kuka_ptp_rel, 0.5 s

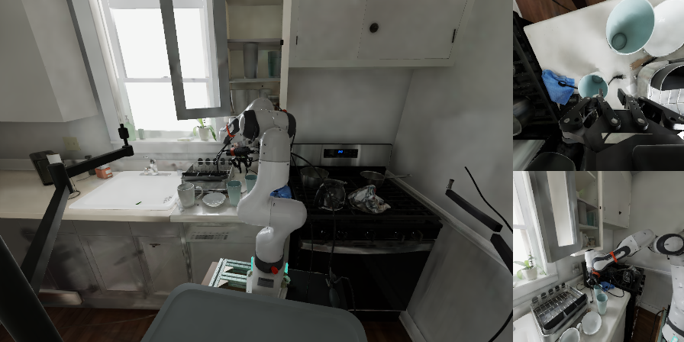R joints 2 13 26 -106 -15 116 36, 553 242 173, 3 -12 -99, 1 99 -12, 40. Camera -655 -66 705, 90 17 -39, 18 -98 0

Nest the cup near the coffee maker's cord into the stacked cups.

PTP_REL {A1 -0.05, A2 0.09, A3 -0.10, A4 -0.02, A5 -0.33, A6 0.35, A7 -0.17}
GRIP(40.1)
